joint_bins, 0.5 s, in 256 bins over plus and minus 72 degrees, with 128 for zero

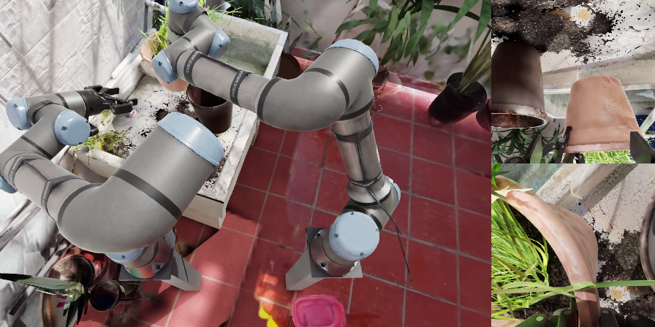R joints -40 -123 -69 -57 92 108, 616 228 361, 20 29 -94, -82 -48 -32, 13. L joints -30 -67 -134 -77 33 -81, 452 364 397, 68 -49 -54, 58 81 0, 83. Camera -183 -19 1080, 48 0 -88, -1 -100 -1

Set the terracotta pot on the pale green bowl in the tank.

128 128 128 128 128 128 0 128 128 128 128 128 128 241
